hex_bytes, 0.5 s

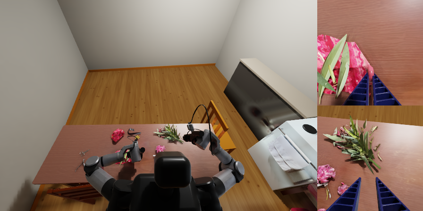R 256 970 519, -22 81 55, 97 11 23, 29. L -185 1143 416, -15 94 30, 99 14 4, 9. Camera 1168, 2 74 67, 100 -2 0

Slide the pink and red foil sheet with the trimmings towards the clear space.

7B36CE86E7F36DB854BBA847AB67AA8087F17C4FFF
